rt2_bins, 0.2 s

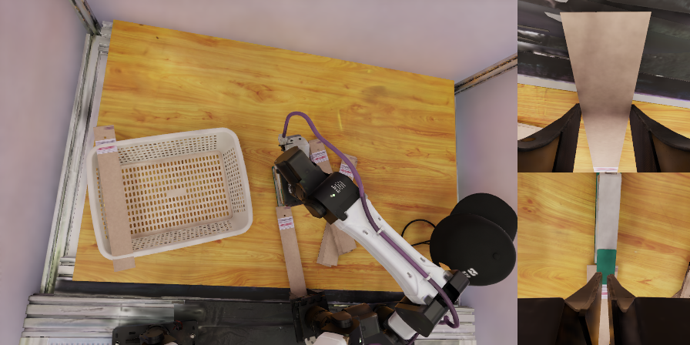R 351 -24 84, 25 4 -97, 20 -98 1, 4. L 75 -63 32, -9 1 -100, -14 99 2, 43. Camera 302 198 827, 13 -19 -97, -2 -98 19

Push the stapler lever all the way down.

0 128 128 126 128 128 128 242 132 130 128 128 128 128 254
